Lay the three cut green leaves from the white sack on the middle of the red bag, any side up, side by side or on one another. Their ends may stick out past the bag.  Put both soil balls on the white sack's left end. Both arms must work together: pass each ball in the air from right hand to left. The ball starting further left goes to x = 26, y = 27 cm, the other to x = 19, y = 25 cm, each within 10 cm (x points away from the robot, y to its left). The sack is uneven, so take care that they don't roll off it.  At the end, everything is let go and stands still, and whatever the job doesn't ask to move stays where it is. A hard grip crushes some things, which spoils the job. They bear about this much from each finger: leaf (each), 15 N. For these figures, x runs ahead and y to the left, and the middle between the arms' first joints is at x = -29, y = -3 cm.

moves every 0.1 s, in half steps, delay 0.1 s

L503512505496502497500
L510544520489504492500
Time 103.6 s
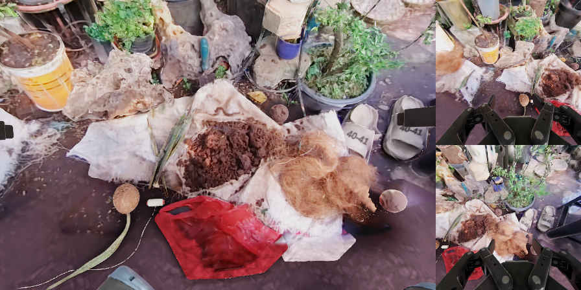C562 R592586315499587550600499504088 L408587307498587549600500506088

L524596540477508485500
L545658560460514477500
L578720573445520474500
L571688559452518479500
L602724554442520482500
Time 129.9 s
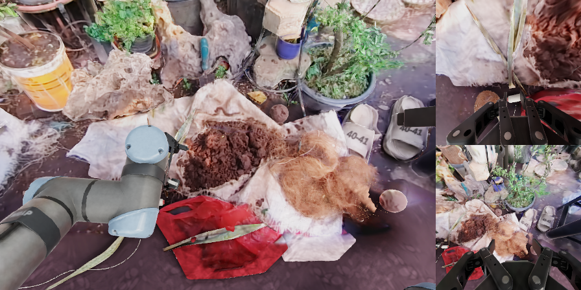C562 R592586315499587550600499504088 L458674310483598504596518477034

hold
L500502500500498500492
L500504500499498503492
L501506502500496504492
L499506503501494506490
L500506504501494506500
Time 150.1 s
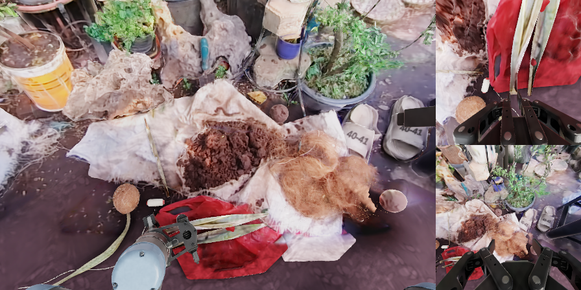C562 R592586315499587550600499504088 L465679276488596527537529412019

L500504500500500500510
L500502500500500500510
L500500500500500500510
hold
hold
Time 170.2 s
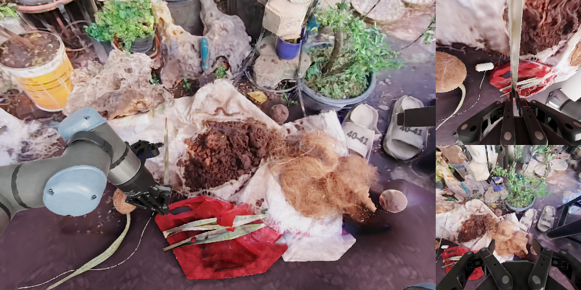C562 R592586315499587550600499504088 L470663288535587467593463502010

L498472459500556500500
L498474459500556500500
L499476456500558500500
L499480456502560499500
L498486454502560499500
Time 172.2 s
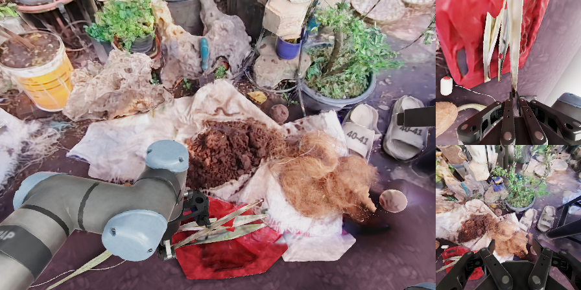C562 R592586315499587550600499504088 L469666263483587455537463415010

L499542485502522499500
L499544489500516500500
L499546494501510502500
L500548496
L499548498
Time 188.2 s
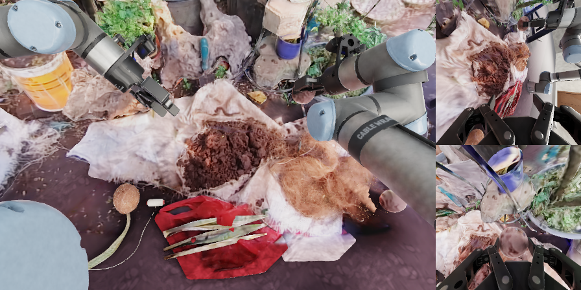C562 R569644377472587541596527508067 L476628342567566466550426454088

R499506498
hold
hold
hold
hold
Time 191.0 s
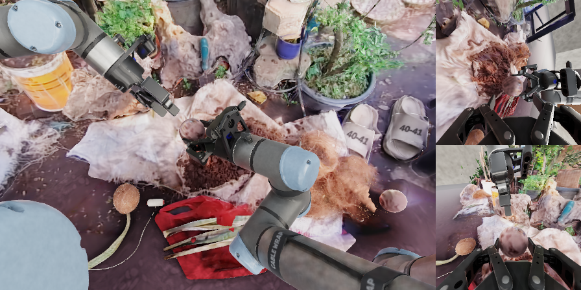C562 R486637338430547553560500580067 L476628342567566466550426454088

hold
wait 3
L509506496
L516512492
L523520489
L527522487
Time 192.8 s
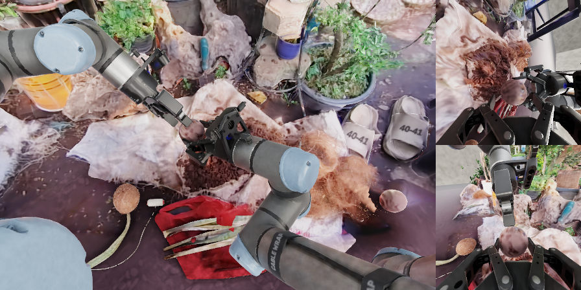C562 R486637337430547553560500580067 L484634338567566466550426454088

L514510493
L513510494
L511508495
L511508495
L511508495
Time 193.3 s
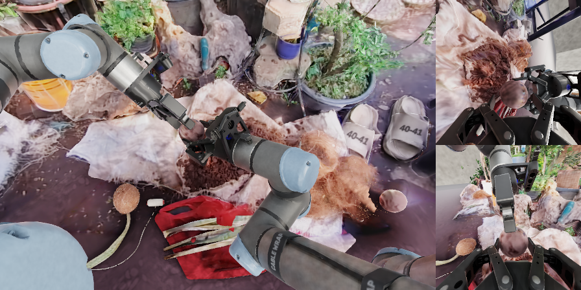C562 R486637337430547553560500580067 L485636337567566466550426454088

L509508496
L509506496
L509506496
L507504496
L507504496
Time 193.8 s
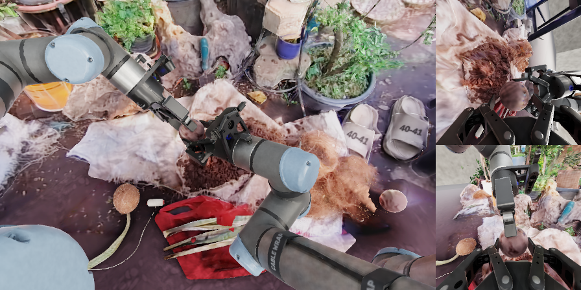C562 R486637337430547553560500580067 L487637337567566466550426454088

L505504497
L505504497
L505504497
L507504496
L508504498
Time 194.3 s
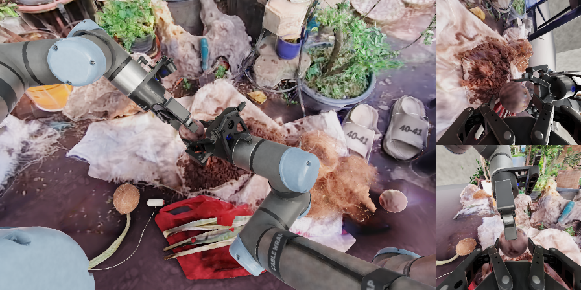C562 R486637337430547553560500580067 L487638336567566466550426454088

L508504498
L507504496
L507504496
L505502497
L504500498502500499460
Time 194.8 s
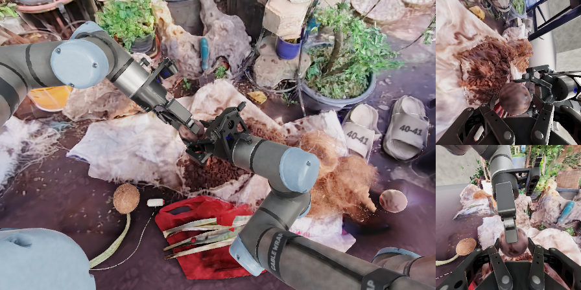C562 R486637337430547553560500580067 L488639336567566466550426454088

L502500499502500499460
L502500499502500499460
hold
L500500500500500500460
L500500500500500500460
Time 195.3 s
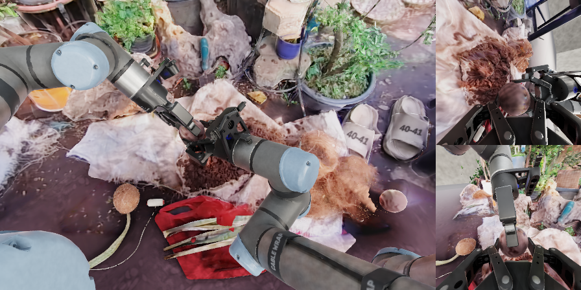C562 R486637337430547553560500580067 L489639336567566466550426454068

L500500500500500500460
L500500500500500500460
hold
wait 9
R499500498500500500521
R499500498500500500521
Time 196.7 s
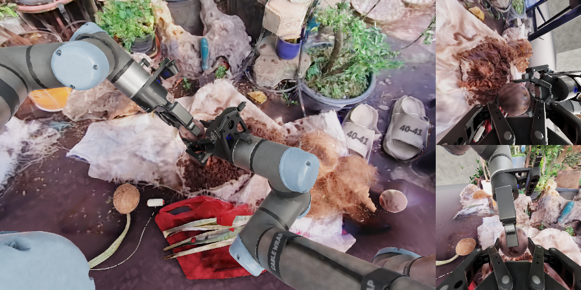C562 R486637337430547553560500580067 L489639336567566466550427454068

R499500498500500500521
R499500498500500500521
R500502500500500500517
hold
hold
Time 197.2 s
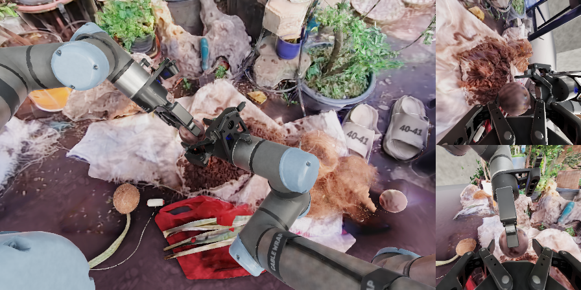C562 R485637337429547553560500580088 L489639336567566466550427454068

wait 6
R512490492
R524480481
R545462465
R565446450
R579434439
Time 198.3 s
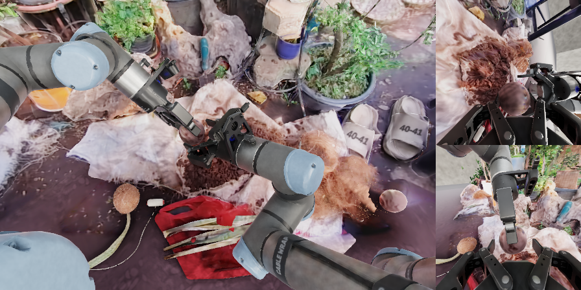C562 R488635335430547553560500580088 L489639336567566466550426454068

R591428431
R586430434
R579438439
R556454455
R537470471
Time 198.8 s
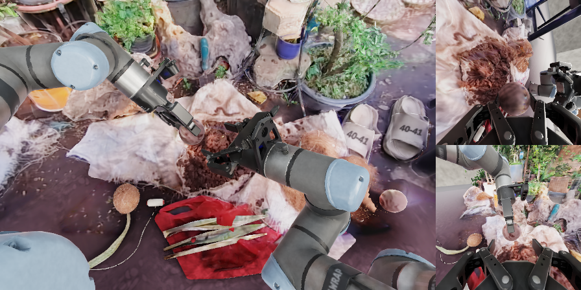C562 R500626326430547553560500580088 L489639336567566466550427454068

R521484483
R511492490
R505496496
R503496496
hold
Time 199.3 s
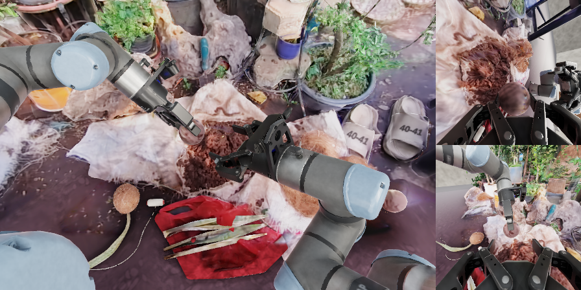C562 R504623323430547553560500580088 L489639336567566466550426454068

hold
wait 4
L498502501
L491510500503498505490
L479524503505494511490
L464540504509490518490
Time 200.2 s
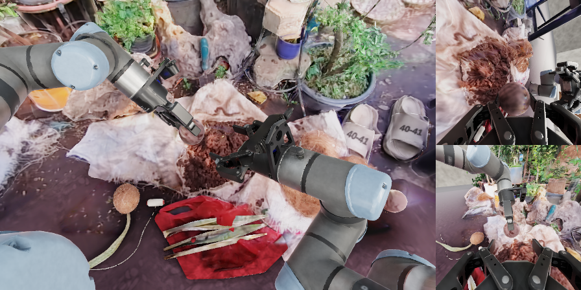C562 R504623323430547553560500580088 L488639336567567467550427454068

L448552508513486527490
L432564511517482534490
L418572515519476540490
L405578520522470545490
L395578522526464549490
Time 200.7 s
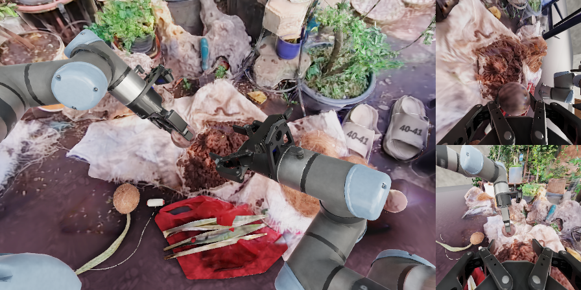C562 R504623323430547553560500580088 L480648337558578476563438453068

L385574525529458550490
L377566527533452553490
L372556525536446551490
L371542523537442549490
L371530519540440545490
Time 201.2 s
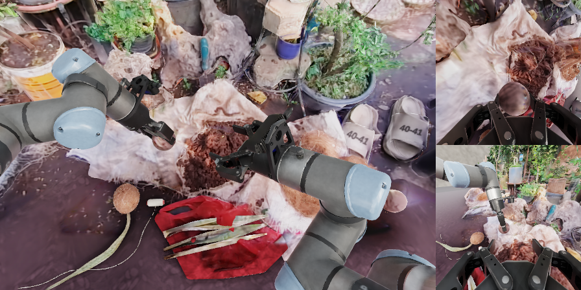C562 R504623323430547553560500580088 L463659341538592500586465462068

L375516512541440542490
L381504507541440538490
L389494501540444532490
L401486497537448526490
L414484493533454522490
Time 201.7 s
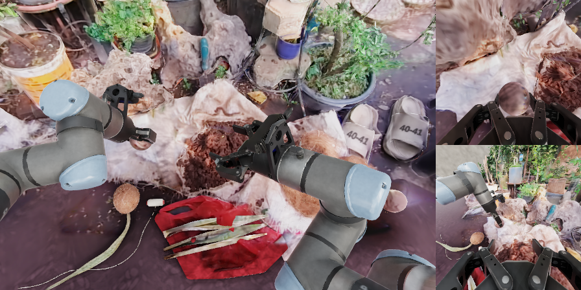C562 R504623323430547553560500580088 L445662343513595527599490486068

L431482491528462517490
L452486492520472513490
L468490493512482507490
L482492495507490505490
L490496498504494503490
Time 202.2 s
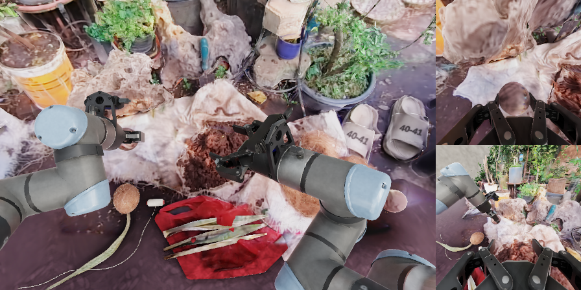C562 R504623323430547553560500580088 L436660342499591541600499504068

L495498498
hold
hold
hold
hold
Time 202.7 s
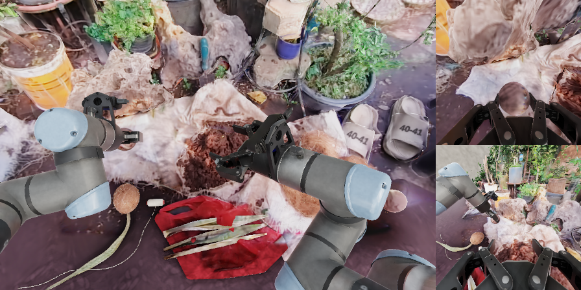C562 R504623323430547553560500580088 L435659342497591542600500506068

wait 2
L501508506
L500518513
L500528518
L500534522
L499536525
L499538525
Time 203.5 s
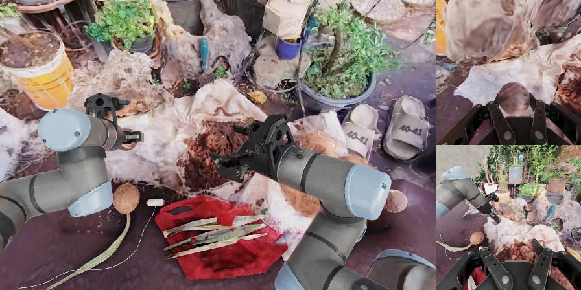C562 R504623323430547553560500580088 L435662344497591542600500506068

L500540522
L498542519
L500542513
L500544509
L500540504
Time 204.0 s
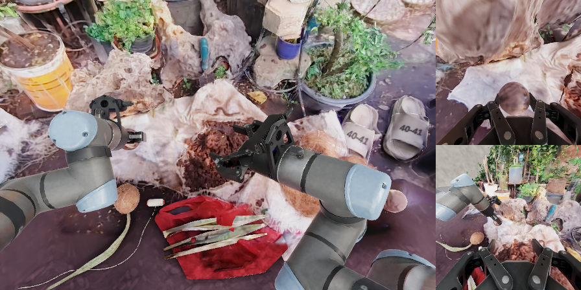C562 R504623323430547553560500580088 L434668347497591542600500506068

L501538502
L501530502
L500526500
L500518500
L502514499
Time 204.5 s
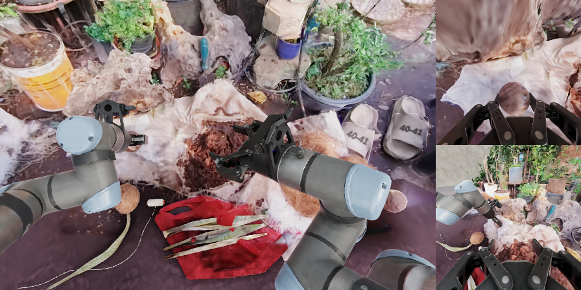C562 R504623323430547553560500580088 L434673347497591542600500506068

L502508499500500500516
L502506499500500500516
L500504500500500500516
L500504500500500500516
L500502500500500500516
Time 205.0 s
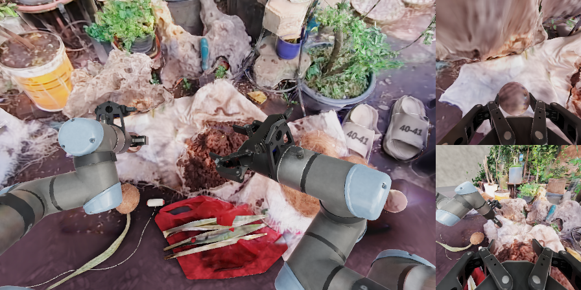C562 R504623323430547553560500580088 L434674347497591542600500506075

hold
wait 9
L501482493
L502462486
L502430472
L501404462
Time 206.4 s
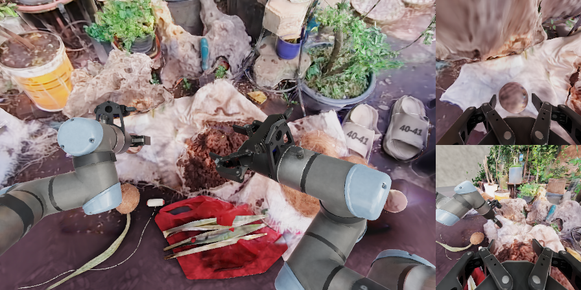C562 R504623323430547553560500580088 L435672346497591542600500506083

L502396459
L501396457
L500420469
L499446480
L497468490
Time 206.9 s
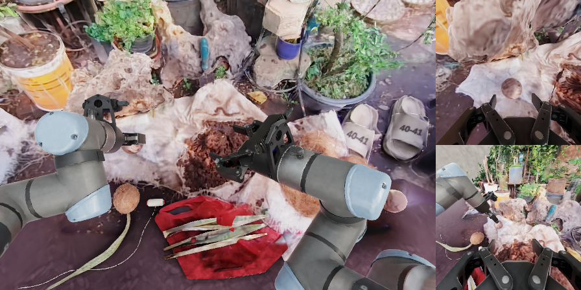C562 R504623323430547553560500580088 L435659340497591542600500506083

L498484496
L498490501
L498494501
L499496503
hold
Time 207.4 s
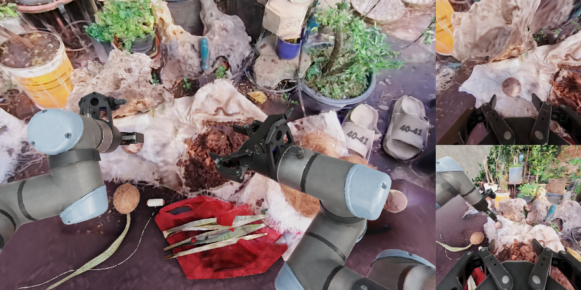C562 R504623323430547553560500580088 L435656339497591542600500506083

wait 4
R504502505501500497500
R517508516501502493500
R538518533504504485500
R567528554504506476500
R598538572505508464500
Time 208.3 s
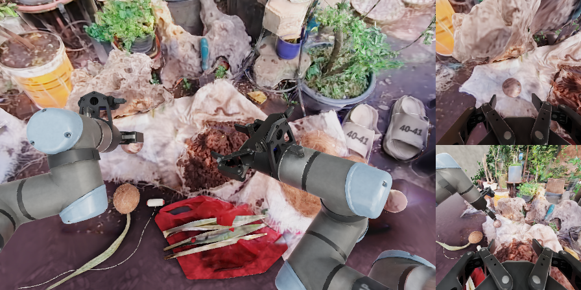C562 R506624325431548554561498579088 L435656340497591542600500506083

R632550587505510455500
R666558594502510445500
R701566597499510438500
R734570590494508434500
R688556566493506450500
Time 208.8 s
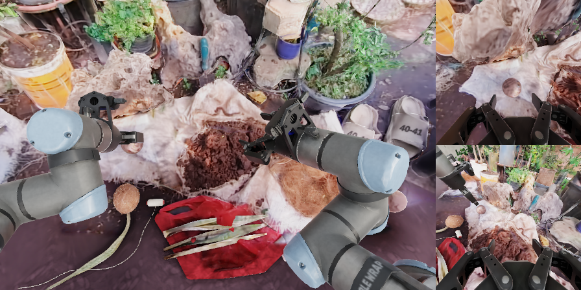C562 R527631338447562558562481576088 L435656340497591542600500506083

R708556552488504448500
R730558534483502448500
R766562516475500443500
R717548507478500455500
R734548486473498458500
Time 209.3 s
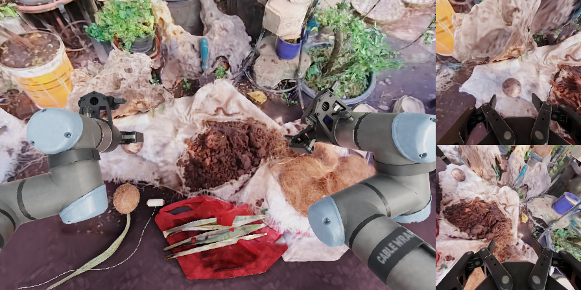C562 R561640346469578555556469576088 L435656340497591542600500506083

R744546461467496460500
R765546432462492463500
R711534439468494471500
R713532416465492475500
R707526394463490480500
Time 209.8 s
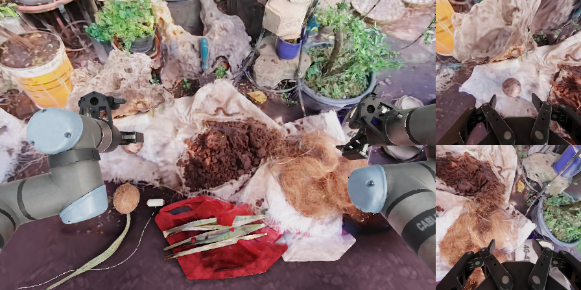C562 R596647340486590540548471583088 L435656340497591542600500506083

R711524372460490486500
R708518351458488492500
R689512341461488497500
R664506339462488501500
R635502349469490504500
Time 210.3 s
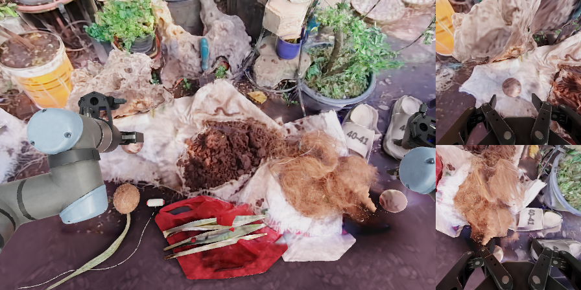C562 R627651322491597521542485590088 L435656340497591542600500506083

R608500365472490507500
R581498389479492508500
R555496417486494507500
R534498448491498504500
R518498469495498503500
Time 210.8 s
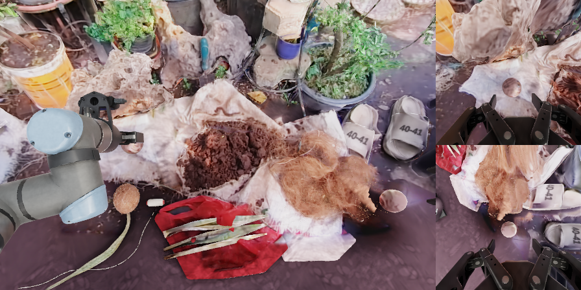C562 R643651303488599507538498593088 L435656340497591542600500506083

R510498484
R505498493
R503498496
hold
hold
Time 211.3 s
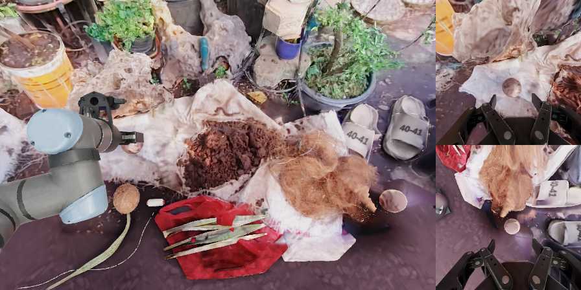C562 R645650300487599505537500593088 L435656340497591542600500506083

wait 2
R501504502
R498506501
R498506501
R498508501
R498510501
R498510501
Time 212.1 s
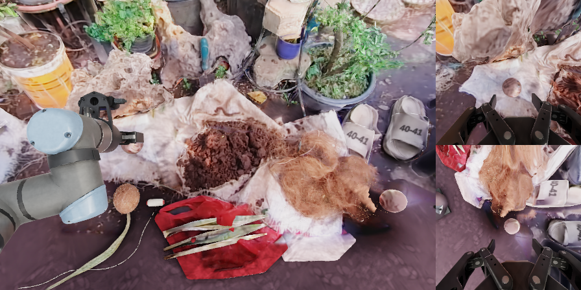C562 R645651300487599505537500593088 L435656340497591542600500506083

R498510501
R498510501
R497510499
R497510499
R496510500
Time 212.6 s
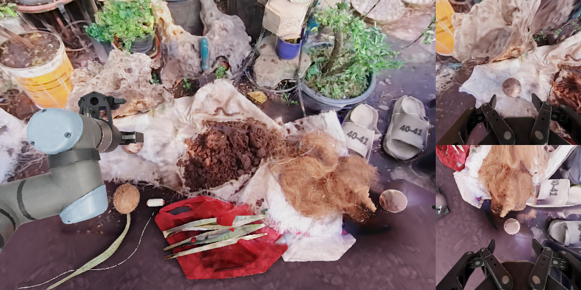C562 R645652300487599505537500593088 L435656340497591542600500506083

R496510502
R496510502
R496510502
R498510501
R497512499
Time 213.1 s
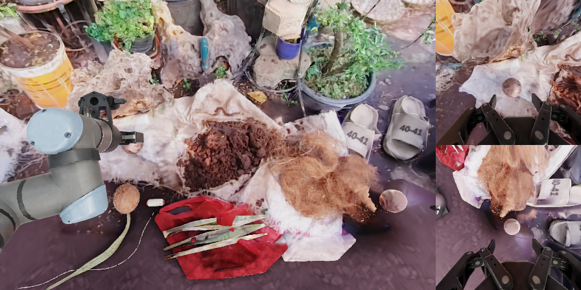C562 R645653300487599505537500593088 L435656340497591542600500506083

R497512499
R497512499
R498510501
R496510502
R496510502
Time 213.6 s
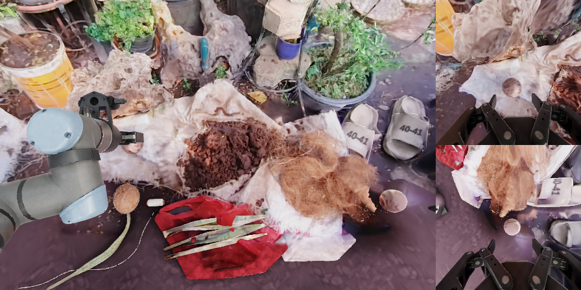C562 R645655300487599505537500593088 L435656340497591542600500506083

R496510502
R496510500
R497510499
R497510499
R497510499
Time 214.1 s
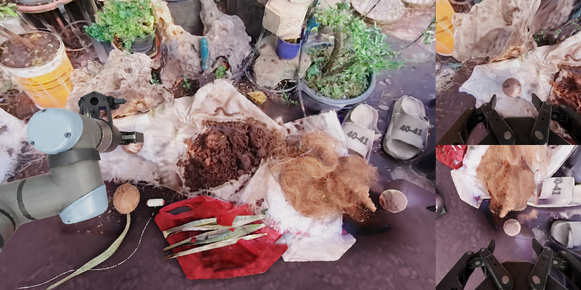C562 R644656300487599505537500593088 L435656340497591542600500506083

R498510501
R498510501
R496510502
R496510502
R496510500
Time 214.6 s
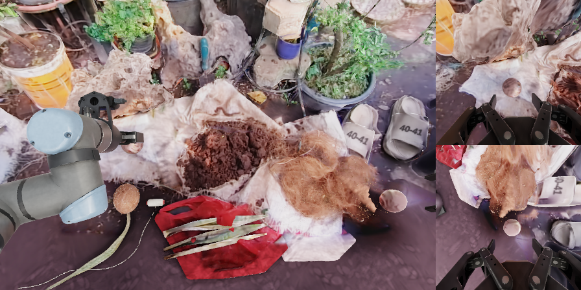C562 R644657300487599505537500593088 L435656340497591542600500506083

R496510500
R497510499
R497510499
R498512501
R498512501
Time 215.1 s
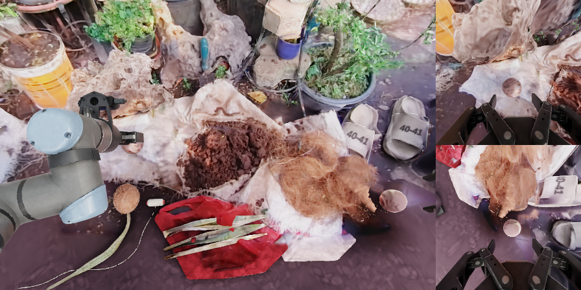C562 R644658300487599505537500593088 L435656340497591542600500506083

R498512501
R496510500
R496510500
R496510500
R496510500
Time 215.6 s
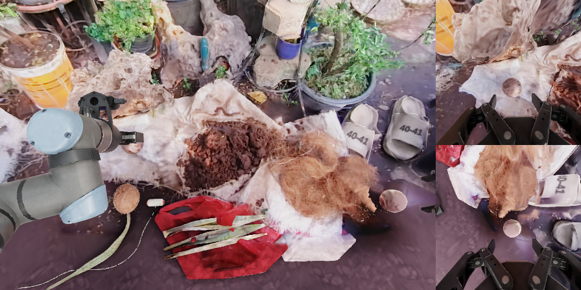C562 R644659300487599505537500593088 L435656340497591542600500506083

R498510501
R498510501
R498510501
R497510499
R496510500
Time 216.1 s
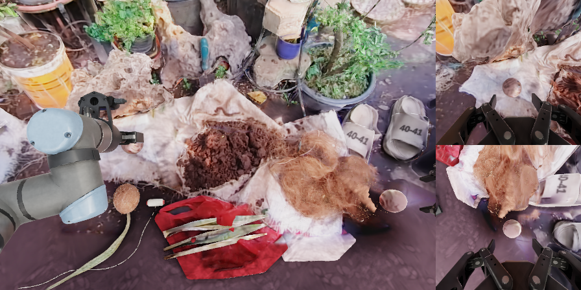C562 R644661301487599505537500593088 L435656340497591542600500506083

R496510500
R496510500
R496510502
R498510501
R498510501
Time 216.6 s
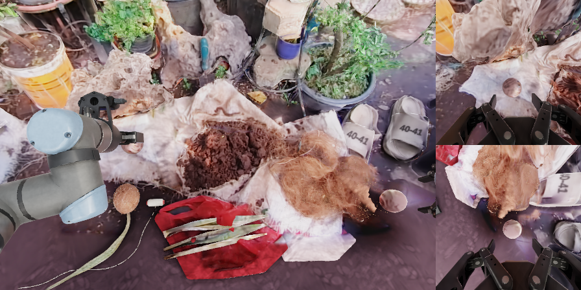C562 R644662301487599505537500593088 L435656340497591542600500506083

R498510501
R497510499
R497510499
R496510500
R496510500
